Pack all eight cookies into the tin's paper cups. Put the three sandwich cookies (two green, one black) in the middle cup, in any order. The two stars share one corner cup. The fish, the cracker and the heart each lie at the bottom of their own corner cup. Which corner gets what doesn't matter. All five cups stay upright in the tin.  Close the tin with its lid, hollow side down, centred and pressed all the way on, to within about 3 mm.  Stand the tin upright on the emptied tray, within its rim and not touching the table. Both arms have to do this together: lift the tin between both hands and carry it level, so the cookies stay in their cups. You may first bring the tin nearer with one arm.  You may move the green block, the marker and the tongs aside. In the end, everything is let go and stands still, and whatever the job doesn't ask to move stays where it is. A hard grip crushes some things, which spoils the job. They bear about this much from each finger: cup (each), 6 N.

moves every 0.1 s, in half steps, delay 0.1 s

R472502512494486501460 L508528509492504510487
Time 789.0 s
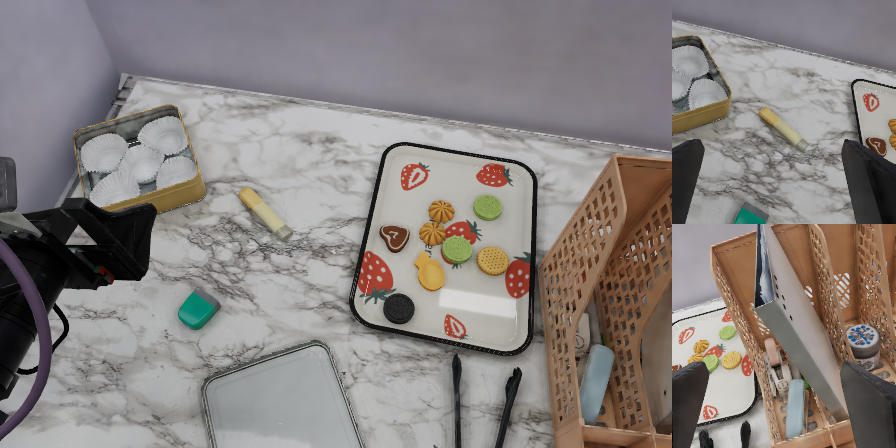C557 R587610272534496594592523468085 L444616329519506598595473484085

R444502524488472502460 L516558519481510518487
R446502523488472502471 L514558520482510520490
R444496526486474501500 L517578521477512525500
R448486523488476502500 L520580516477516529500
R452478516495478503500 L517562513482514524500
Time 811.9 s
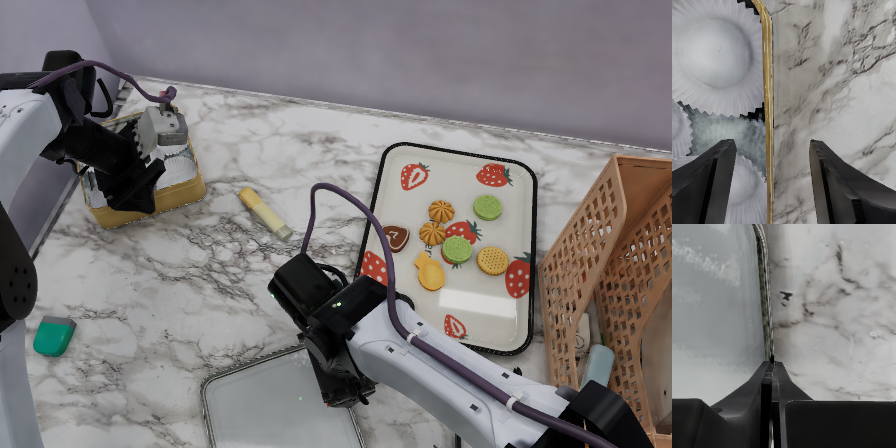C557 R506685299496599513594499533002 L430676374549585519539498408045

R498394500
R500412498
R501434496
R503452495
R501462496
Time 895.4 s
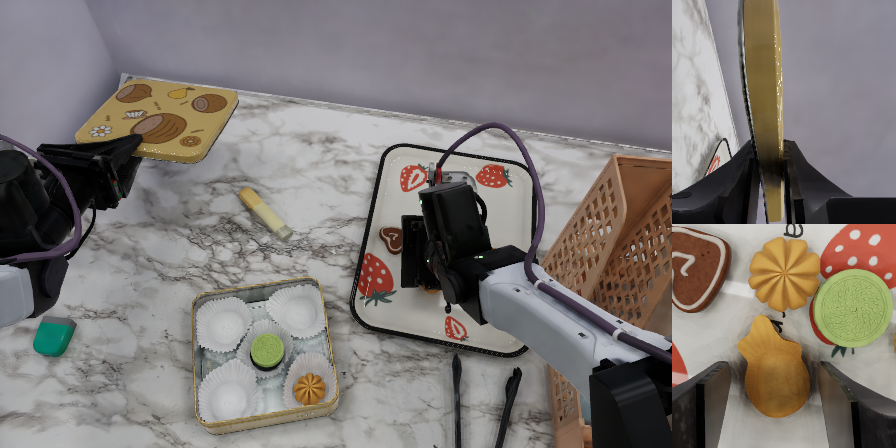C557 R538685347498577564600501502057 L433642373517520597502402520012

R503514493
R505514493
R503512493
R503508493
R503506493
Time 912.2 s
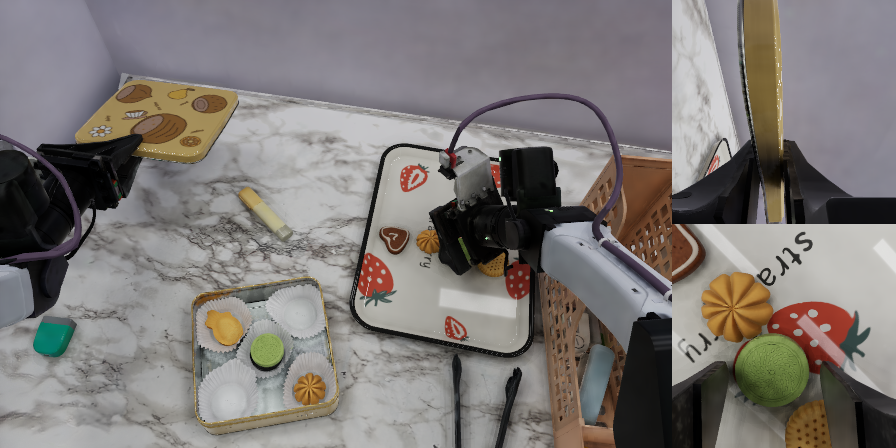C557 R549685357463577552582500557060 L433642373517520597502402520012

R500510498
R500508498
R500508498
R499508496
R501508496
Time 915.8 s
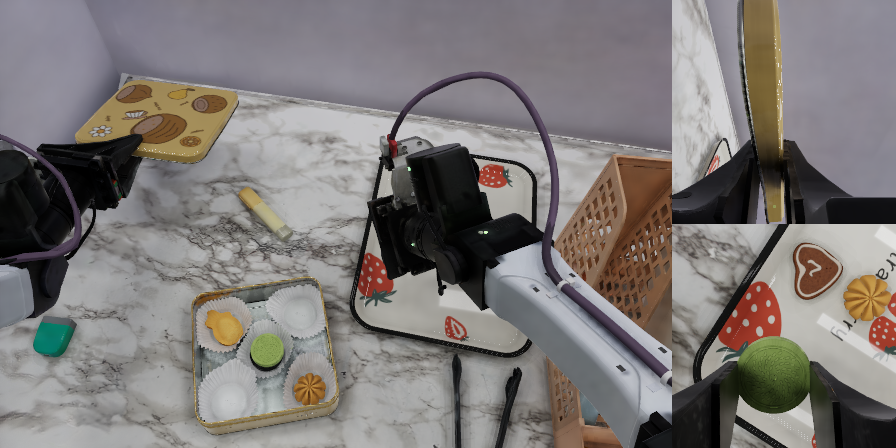C557 R523664343474575561593502537044 L433642373517520597502402520012

R443456461507522507490
R445456460509524506490
R450454465510526508490
R441454461512530508490
R446454466512524508490
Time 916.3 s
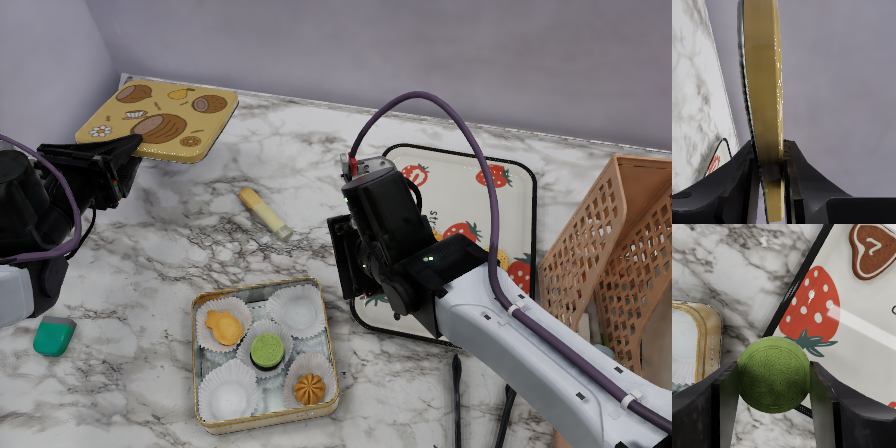C557 R510665335479576561596503529044 L433642373517520597502402520012

R444452466514524507490
R445452470514526509490
R436450468517528511490
R444450475517524511490
R438456476516514509490
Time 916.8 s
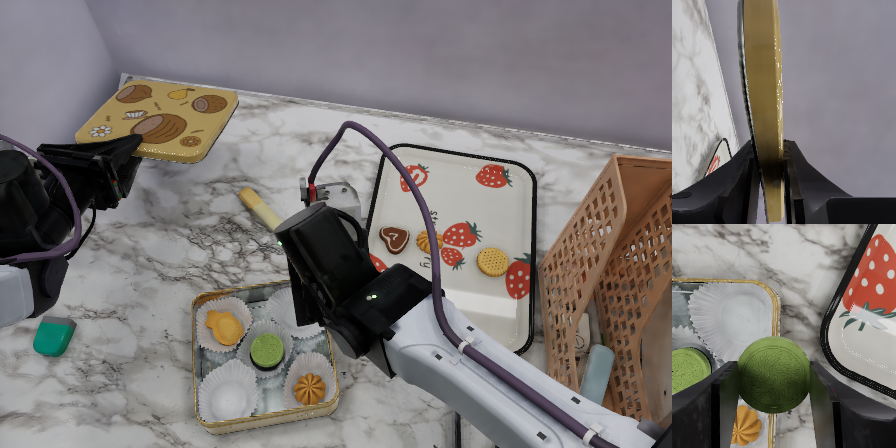C557 R497664326482575564598505522044 L433642373517520597502402520012

R438464478514504507490
R429468474511498506490
R440472477511496504490
R445492481508496500490
R456504486506498499490
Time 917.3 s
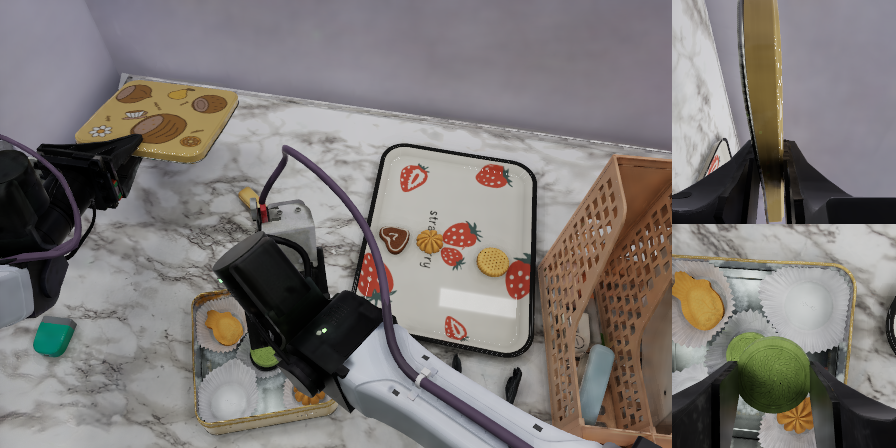C557 R485662319478573564596507526044 L433642373517520597502402520012

R459510490506500499490
R463508491506500499490
R475502497506502499490
R481494506506504501490
R488492511508506500490
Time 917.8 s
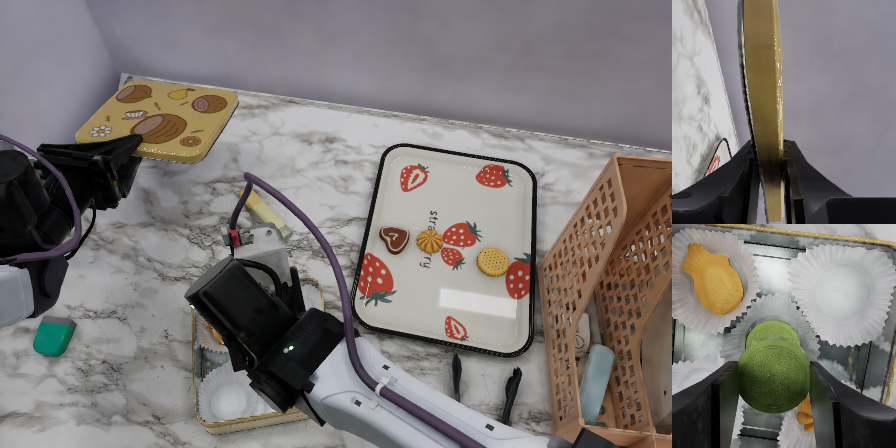C557 R479669315477576561595504530044 L433642373517520597502402520012

R492492510506506501490
R493494507506506501490
R491494508506506501490
R491494508506506501490
R489492508508506500490
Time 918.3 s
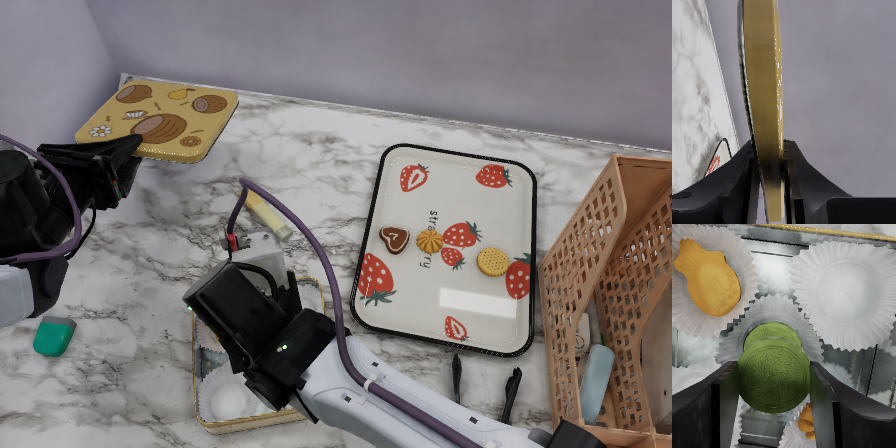C557 R479673315479577560595503530044 L433642373517520597502402520012

R489484508509506502490
R489478508509506502490
R489472508511506504490
R489470508511506504490
R491472508509506504490
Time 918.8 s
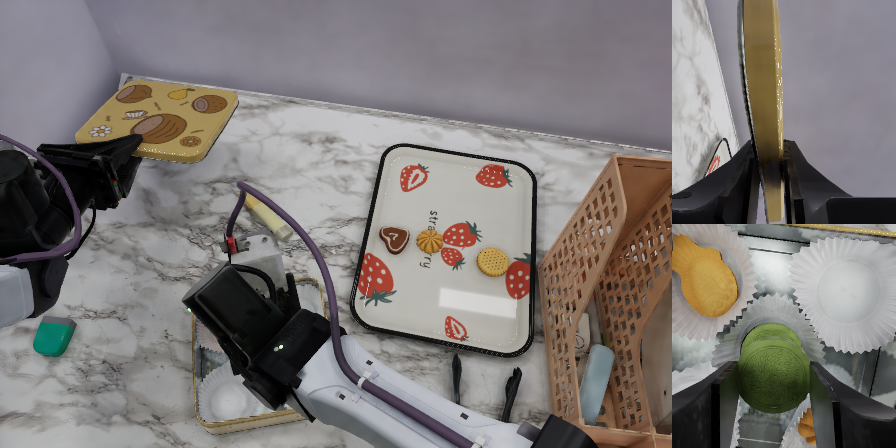C557 R479675316480578559595502530044 L433642373517520597502402520012

R491474508509506504490
R491474508509506504490
R493478506507504503490
R495482505507504503490
R499486504
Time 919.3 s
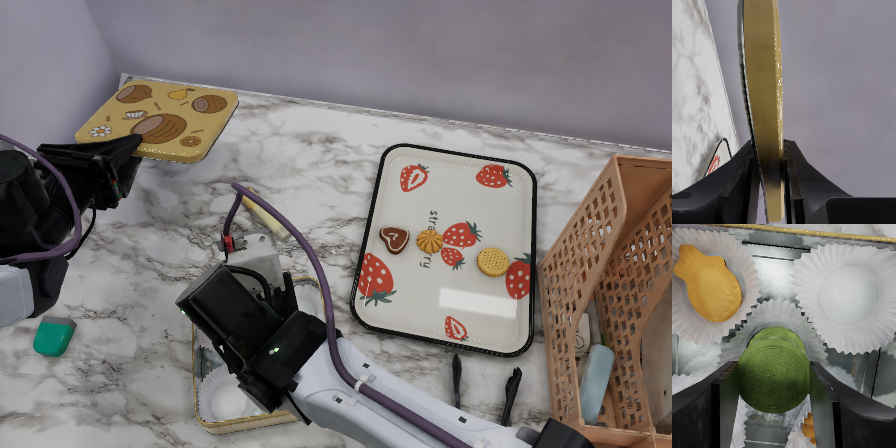C557 R478673316481576562596502528044 L433642373517520597502402520012

R501490504
R500492502
R498492500
R498492500
R498494500
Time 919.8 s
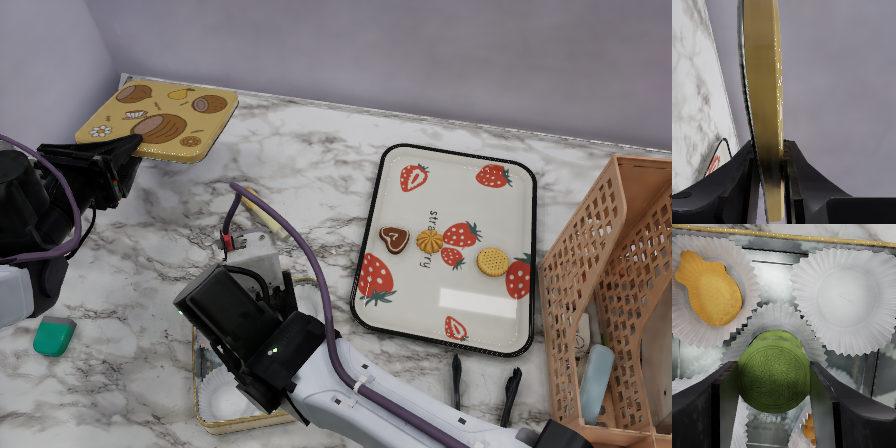C557 R478673316481575563596501527044 L433642373517520597502402520012

R500494500
R500494500
R502496500
R502496498
R502496498
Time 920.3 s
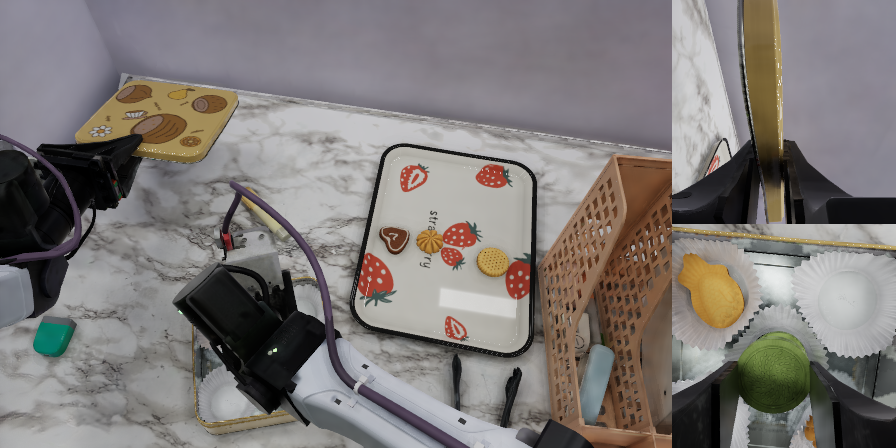C557 R477672317481575563596502527044 L433642373517520597502402520012

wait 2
R502506498
R502508498
R502508498
R502522500495498497490
R502536500494496493490
R502546500492496491490
R502556500492498491490
R502560500490498490490
R502564500490498490490
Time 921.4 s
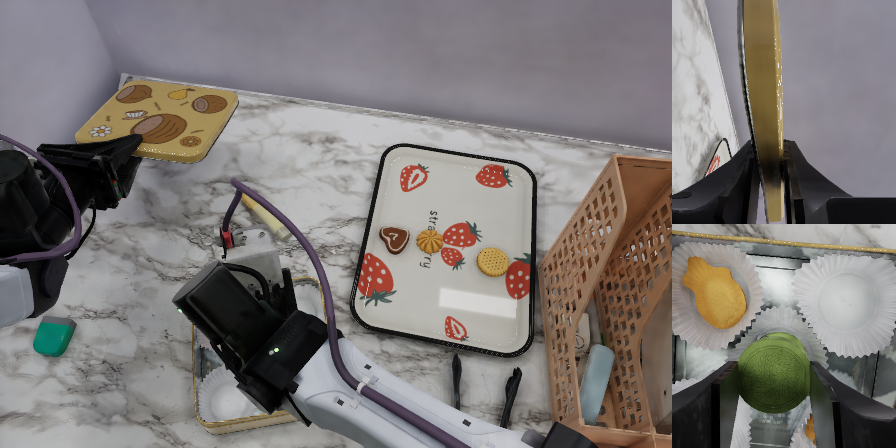C557 R477671317480575564596502527044 L433642373517520597502402520012

R502558500492498489514
R500548502493498493507
R500538502493498493505
R500536502495498495500
R500536502495498495500
